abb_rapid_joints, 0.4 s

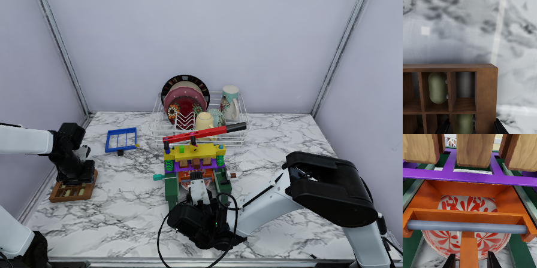R joints 79 126 66 12 66 41, 231 11 61, 95 11 -30, 14 -99 7, 29. L joints -1 90 45 -31 -2 -8, 293 401 29, 25 3 -97, 13 -99 0, 39. Camera -186 11 652, 77 -1 -64, 0 -100 2
T_ROB_R: MoveAbsJ [79.4,125.6,65.9,12.0,65.5,40.6], vmax, fine, tool0;
T_ROB_R: g_MoveTo 29.0;
T_ROB_L: MoveAbsJ [-1.3,90.2,44.6,-30.9,-1.8,-8.4], vmax, fine, tool0;
T_ROB_L: g_MoveTo 39.5;

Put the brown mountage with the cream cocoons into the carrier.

T_ROB_R: MoveAbsJ [83.5,124.3,65.4,4.2,67.4,48.7], vmax, fine, tool0;
T_ROB_R: g_MoveTo 30.1;
T_ROB_L: MoveAbsJ [-1.1,88.0,53.5,-42.8,-0.9,-4.7], vmax, fine, tool0;
T_ROB_L: g_MoveTo 0.0;
